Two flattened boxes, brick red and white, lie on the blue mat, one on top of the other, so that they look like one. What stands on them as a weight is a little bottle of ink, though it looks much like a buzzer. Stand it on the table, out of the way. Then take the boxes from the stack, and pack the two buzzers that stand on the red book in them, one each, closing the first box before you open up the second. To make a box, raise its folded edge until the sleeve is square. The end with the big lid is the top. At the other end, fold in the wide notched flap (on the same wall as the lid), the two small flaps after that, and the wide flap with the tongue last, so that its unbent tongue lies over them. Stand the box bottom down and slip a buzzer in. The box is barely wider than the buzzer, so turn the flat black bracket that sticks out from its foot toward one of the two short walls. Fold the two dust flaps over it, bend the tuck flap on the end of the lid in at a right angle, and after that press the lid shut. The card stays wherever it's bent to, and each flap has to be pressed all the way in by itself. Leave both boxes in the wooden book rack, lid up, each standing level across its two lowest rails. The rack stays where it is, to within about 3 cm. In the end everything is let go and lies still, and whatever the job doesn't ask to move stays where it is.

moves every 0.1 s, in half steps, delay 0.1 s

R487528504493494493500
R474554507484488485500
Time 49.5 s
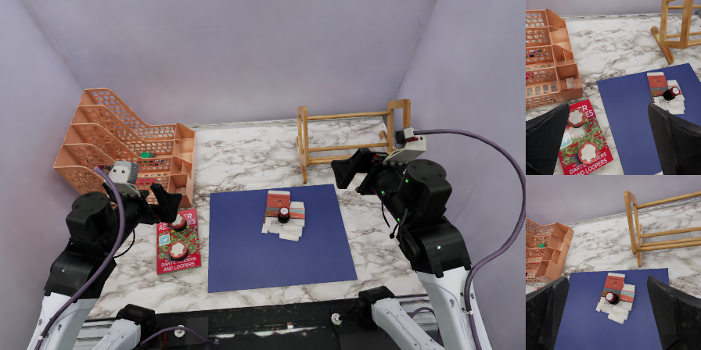C556 R548644352474519595592534519089 L437661343529526592595480476089

R467574511478486479500
R463588516474484475500
R464594517474484472500
R470586512477486472500
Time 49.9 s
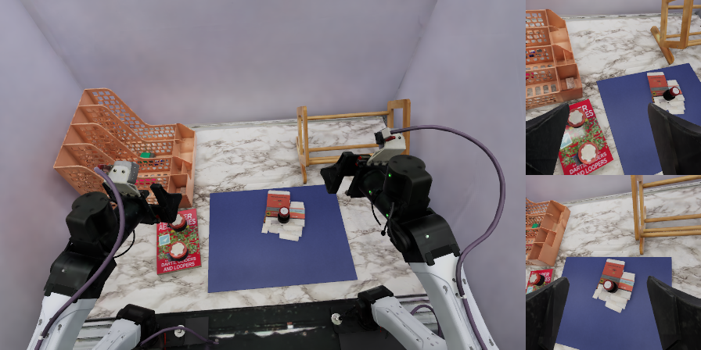C556 R542655353468532589593529523089 L437661343529526592595480476089

R470586512478484474494
R470582509480484472494
R471576510481484474495
R468580510480484472500
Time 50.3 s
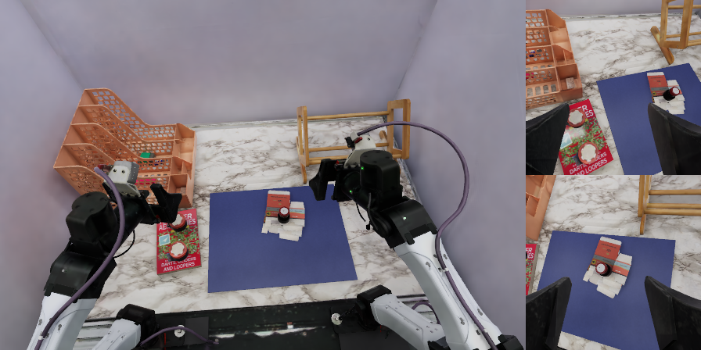C556 R536669355465548581594522527083 L437661343529526592595480476089

R468584510478482471500
R470582509480484472500
R468582510480482472495
R466584510478480471495
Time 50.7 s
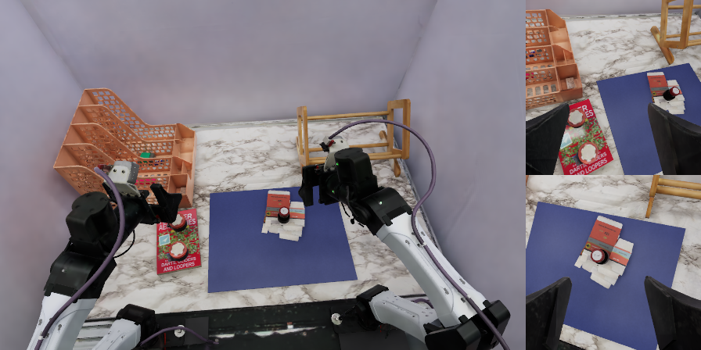C556 R531681357465562571593514534082 L437661343529526592595480476089

R468574510481480474500
R466574510480480472500
R464568511481478474500
R464554511485480478500
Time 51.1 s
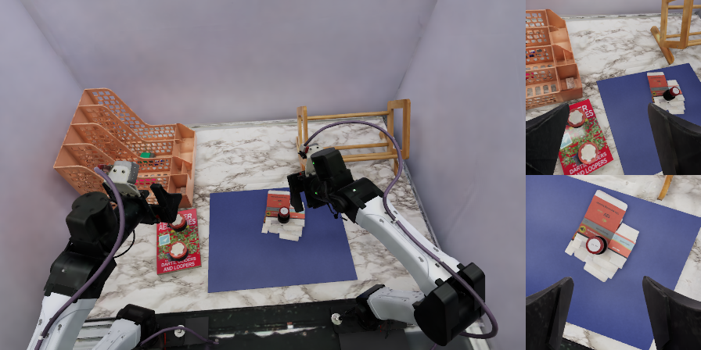C556 R525696358467575557591508541079 L437661343529526592595480476089

R461550517485480478495
R461540520488480481495
R461534523489482483500
R472522517493486487500
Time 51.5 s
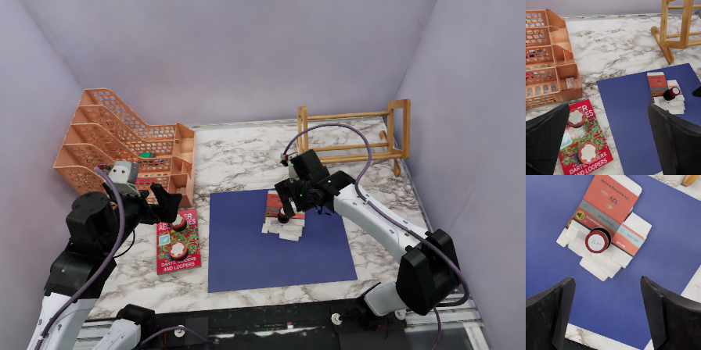C556 R520708359472585544587503549074 L437661343529526592595480476089

R480516513495488488500
R482508513498490491500
R481506518497490494500
R481508515497492494500
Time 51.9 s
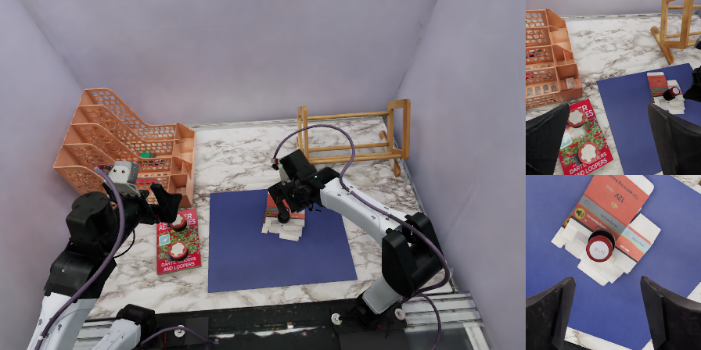C556 R518714360475589538585502553074 L437661343529526592595480476089

R482504513497492494500
R482498513499494496500
R482496513500494497500
R484498512500494497500
